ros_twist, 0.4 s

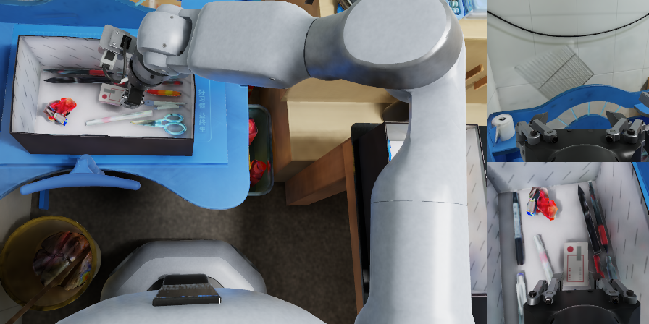R 482 127 47, 7 36 -93, 98 -18 0, 39. L 414 325 327, 93 -27 -26, -28 -96 0, 90. Camera 153 0 906, 21 -14 -97, -4 -99 13

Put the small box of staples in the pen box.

right_twist: {linear: {x: 0.001, y: 0.000, z: -0.005}, angular: {x: 0.00, y: 0.00, z: 0.00}}
right_gripper: {position: 0.000}
left_twist: {linear: {x: 0.000, y: 0.000, z: 0.000}, angular: {x: 0.00, y: 0.00, z: 0.00}}
left_gripper: {position: 0.090}
